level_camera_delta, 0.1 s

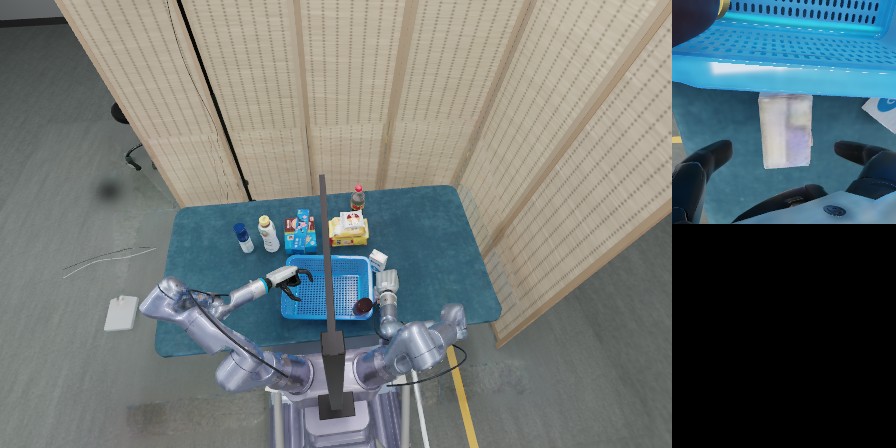R 181 1229 526, 9 99 7, -5 -7 100, 77, tips 7 79 134, 0 143 143, -14 79 95, -27 82 77, -43 81 68. L -121 1131 483, 80 43 -42, 48 -4 88, 73, tips 8 81 132, 23 141 144, 25 77 89, 38 78 75, 54 78 64. Camera 1331, -1 83 56, 100 1 0

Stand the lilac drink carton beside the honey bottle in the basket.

R500500500500500500501 L501498500500500499507i500500500
